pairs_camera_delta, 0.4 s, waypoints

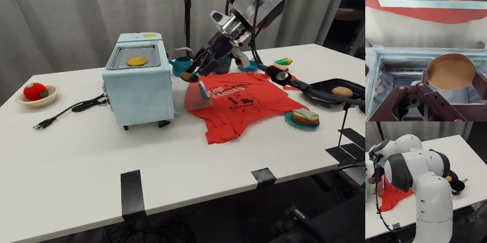R 28 -164 635, -69 63 35, 17 62 -77, 62. Camera 391, -3 -78 -62

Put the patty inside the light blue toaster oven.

position x=-27 y=+3 z=+15 rotation rx=-0.2 ry=+1.9 rz=-0.4 grip=-9
